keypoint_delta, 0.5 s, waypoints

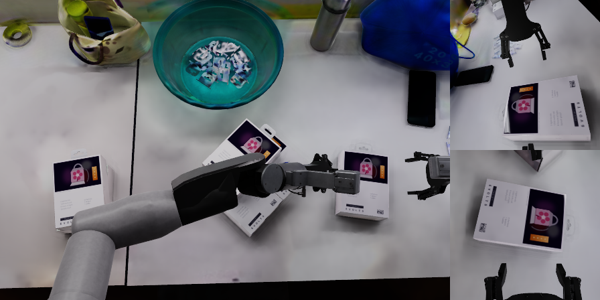R 453 926 246, -53 84 12, 1 -13 99, 70. L 264 922 256, 75 62 23, -2 36 -93, 0. Camera 1021, 0 95 32, 100 0 0

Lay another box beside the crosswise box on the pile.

R500500500500500504500501496 L506502495500501496500502497
